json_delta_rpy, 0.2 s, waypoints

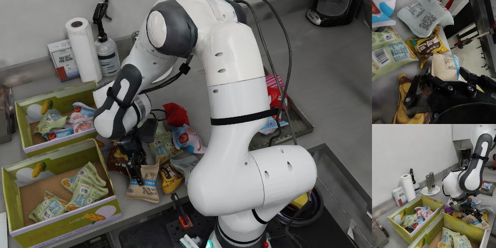R 359 139 49, -50 -13 -85, -81 41 42, 84. Camera -301 267 1103, 59 -25 -76, -40 -92 -1

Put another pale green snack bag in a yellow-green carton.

{"arm": {"position": {"x": -0.1, "y": -0.5, "z": 0.6}, "rotation": {"roll": -0.6, "pitch": -0.2, "yaw": -0.2}, "grip": 0.90}}
